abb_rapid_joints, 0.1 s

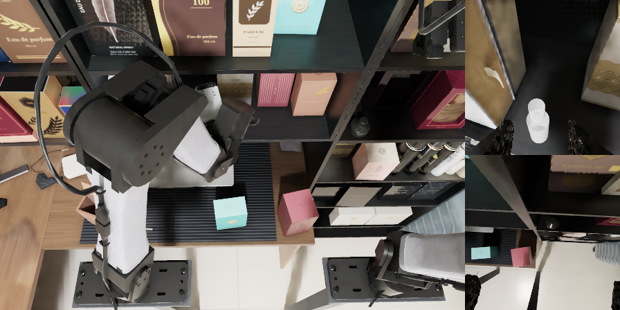R joints -13 77 99 -84 -6 -11, 276 -272 769, 47 0 -88, 0 -100 0, 94. L joints -35 111 34 36 -46 -31, 372 112 468, 83 27 -48, 30 -95 -2, 41. Camera -88 49 1132, 47 -1 -89, -2 -100 0
T_ROB_R: MoveAbsJ [-12.7,77.2,99.2,-84.3,-5.8,-11.4], vmax, fine, tool0;
T_ROB_R: g_MoveTo 94.0;
T_ROB_L: MoveAbsJ [-35.3,111.4,34.0,35.6,-45.6,-31.1], vmax, fine, tool0;
T_ROB_L: g_MoveTo 41.5;

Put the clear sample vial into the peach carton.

T_ROB_L: MoveAbsJ [-35.3,111.7,34.0,36.4,-46.8,-31.1], vmax, fine, tool0;
T_ROB_L: g_MoveTo 41.3;
